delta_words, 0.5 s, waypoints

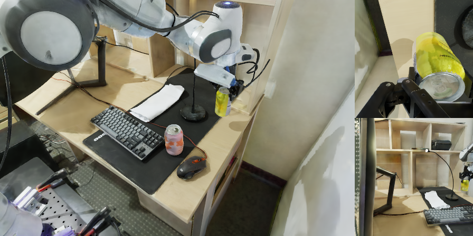R 186 455 664, 14 98 15, -73 0 69, 63. Camera 624, -1 65 76, 100 1 0

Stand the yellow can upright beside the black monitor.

R left 167 up 45 near 53 ccw 5 close 1
